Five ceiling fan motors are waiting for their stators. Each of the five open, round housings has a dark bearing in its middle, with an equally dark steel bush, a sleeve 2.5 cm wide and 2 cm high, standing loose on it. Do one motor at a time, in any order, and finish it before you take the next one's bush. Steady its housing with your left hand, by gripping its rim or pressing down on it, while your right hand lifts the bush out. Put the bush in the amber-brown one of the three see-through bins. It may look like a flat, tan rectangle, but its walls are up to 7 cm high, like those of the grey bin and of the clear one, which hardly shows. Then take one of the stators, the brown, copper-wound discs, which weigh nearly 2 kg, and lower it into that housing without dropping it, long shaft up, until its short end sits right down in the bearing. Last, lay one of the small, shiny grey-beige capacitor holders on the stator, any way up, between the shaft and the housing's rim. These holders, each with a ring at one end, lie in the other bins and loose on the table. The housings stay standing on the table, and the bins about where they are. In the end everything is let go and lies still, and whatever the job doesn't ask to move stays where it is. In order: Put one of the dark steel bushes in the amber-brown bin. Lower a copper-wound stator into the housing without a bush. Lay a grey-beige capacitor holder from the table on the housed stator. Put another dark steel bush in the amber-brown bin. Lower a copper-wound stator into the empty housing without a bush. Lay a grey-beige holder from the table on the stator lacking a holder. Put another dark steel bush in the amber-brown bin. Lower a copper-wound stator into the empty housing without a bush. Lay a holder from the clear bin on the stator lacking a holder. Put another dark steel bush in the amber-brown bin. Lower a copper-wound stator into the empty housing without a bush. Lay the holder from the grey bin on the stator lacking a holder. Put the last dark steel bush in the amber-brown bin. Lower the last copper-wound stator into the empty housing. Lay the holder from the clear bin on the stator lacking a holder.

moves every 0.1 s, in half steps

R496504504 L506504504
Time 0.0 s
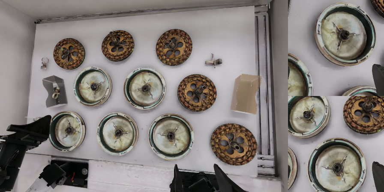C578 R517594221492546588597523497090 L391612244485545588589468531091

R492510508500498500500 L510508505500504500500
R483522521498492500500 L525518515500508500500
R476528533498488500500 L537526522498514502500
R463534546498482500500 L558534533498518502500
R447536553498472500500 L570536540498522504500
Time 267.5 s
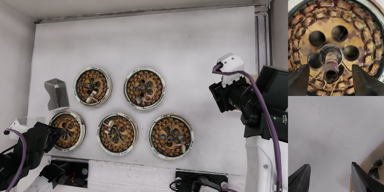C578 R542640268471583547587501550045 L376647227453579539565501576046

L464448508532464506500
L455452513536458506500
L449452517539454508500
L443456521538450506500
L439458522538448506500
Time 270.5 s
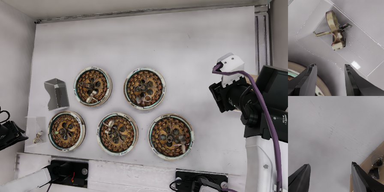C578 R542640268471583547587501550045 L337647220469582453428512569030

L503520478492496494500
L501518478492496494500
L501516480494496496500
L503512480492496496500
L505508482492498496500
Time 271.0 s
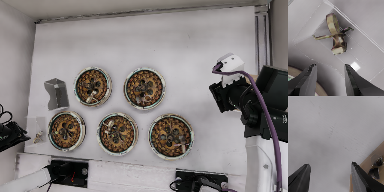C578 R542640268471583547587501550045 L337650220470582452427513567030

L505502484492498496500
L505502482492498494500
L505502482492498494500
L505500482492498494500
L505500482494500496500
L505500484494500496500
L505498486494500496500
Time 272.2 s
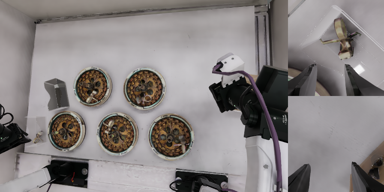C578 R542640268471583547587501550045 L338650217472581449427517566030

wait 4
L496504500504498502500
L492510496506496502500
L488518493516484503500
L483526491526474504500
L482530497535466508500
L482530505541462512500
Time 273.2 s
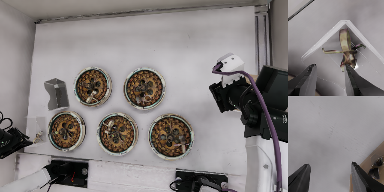C578 R542640268471583547587501550045 L337654213479584450419514557030

L482540509535472512500
L481544511527480510500
L481544513521488509500
L477538515517492509500
L479532513515496509500
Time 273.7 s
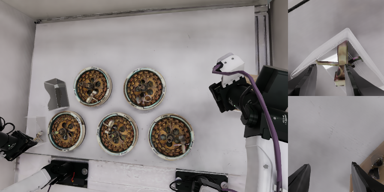C578 R542640268471583547587501550045 L336661211482588456414508550030

L481526513512498507500
L483524511510498507500
L485520511508500506500
L486522507508500504500
L486522505506500504500
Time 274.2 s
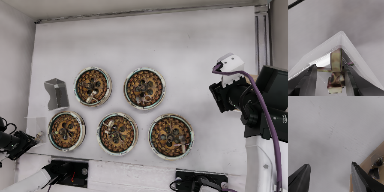C578 R542640268471583547587501550045 L334665211481589458413504549030

L488518505506500504500
L490512509
L490508509
L490508509
L490508509
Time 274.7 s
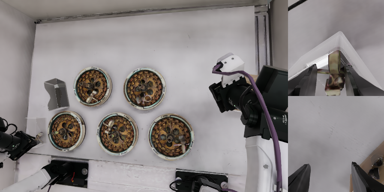C578 R542640268471583547587501550045 L334666211481589458413504549029

L490508509
L492506508504500502471
L492504508504500502471
L496502506502500502482
L500500502500500500492
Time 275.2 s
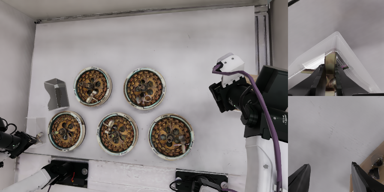C578 R542640268471583547587501550045 L333667211480589460413502549010

L500500500500500500492
L500500500500500500492
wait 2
L500492500
L500486502
L500466504
L498446506500502500492
L498418508
L502398506500504500492
L514394501498508498492
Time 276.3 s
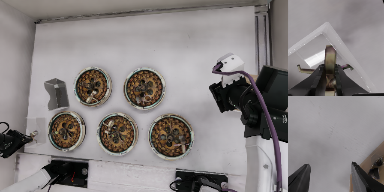C578 R542640268471583547587501550045 L331659214479590462413500549010

L526394497496510498492
L552410501494520496492
L571426508494532496492
L589448513494542496492
L593460515496546498492
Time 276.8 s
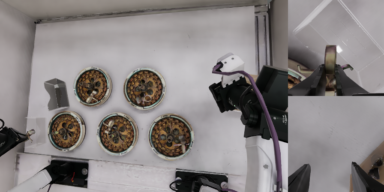C578 R542640268471583547587501550045 L338648218474590464421502561010

L591474517498548500492
L589486515496548500492
L587504511494548500492
L579510509494544500492
L554506501496532500492
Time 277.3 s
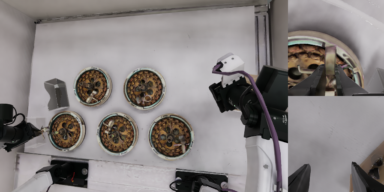C578 R542640268471583547587501550045 L356648224463589474449504586010

L534512502502522502492
L522518503504514502492
L522522503504512502492
L516520505504510502492
L510516505504506502492
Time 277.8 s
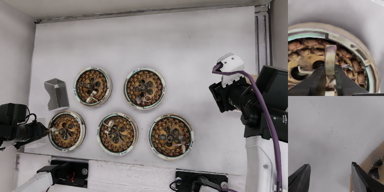C578 R542640268471583547587501550045 L360653225461589478457504590010

L504514500
L502514500
L502512498
L502510498
L504512498
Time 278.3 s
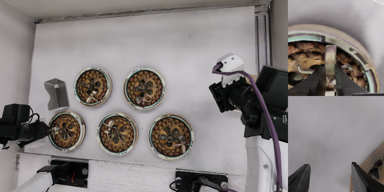C578 R542640268471583547587501550045 L360657226461590479457502590010

L504508496
L504506496
L502506496
L502506496
L502506496500502502520
L504504496500502502520
L502504496500502502518
L502494498
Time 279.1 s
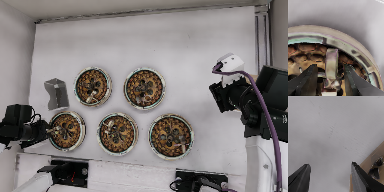C578 R542640268471583547587501550045 L360658225461590479457503590028

L500492500
L500492498
L498492498
L498492498
L498492498
L498492498
L498494498
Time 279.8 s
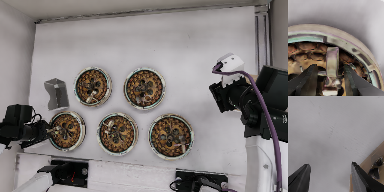C578 R542640268471583547587501550045 L361658225461590479458503591028

L498494498
L498496500
L498496502
L498496504
L498498504
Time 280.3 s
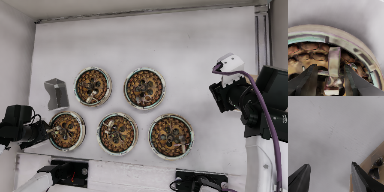C578 R542640268471583547587501550045 L361657225460589479458503591028

L498498504
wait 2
L500494500
L500488500
L500470500
L500456498
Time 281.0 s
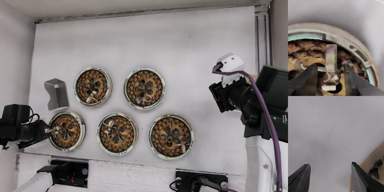C578 R542640268471583547587501550045 L360655226460590480458501591028

L500440496498500500509
L502434492496500500509
L501442486494500498515
L503454482494500498510
L503480480492500498507
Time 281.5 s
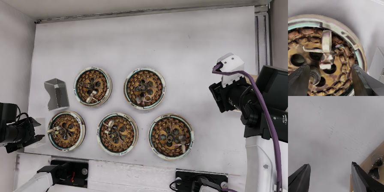C578 R542640268471583547587501550045 L360644227460590482458500591045

L503498484494500498500
L501510488
L502516492
L502516492
L502516492
L502516494
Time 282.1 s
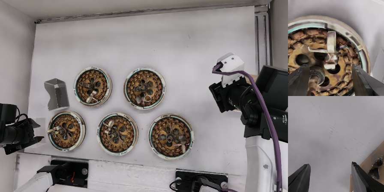C578 R542640268471583547587501550045 L360643226460589480458501591046

L500514494
L500512496
L500506500
L500502502
L502502502
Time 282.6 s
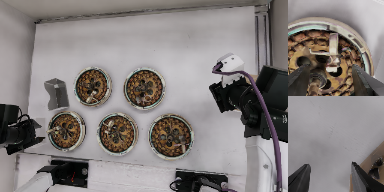C578 R542640268471583547587501550045 L360645225460589480458502591046

L502500502
L502500500
hold
hold
hold
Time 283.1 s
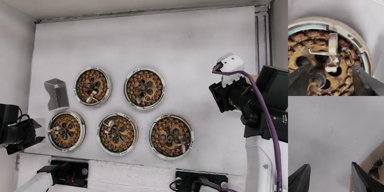C578 R542640268471583547587501550045 L360645225460589480458502591046

hold
hold
hold
hold
hold
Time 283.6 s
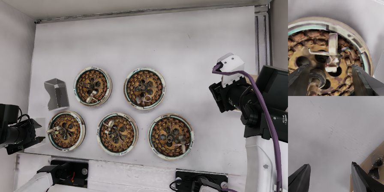C578 R542640268471583547587501550045 L360645225460589480458502591046

hold
hold
hold
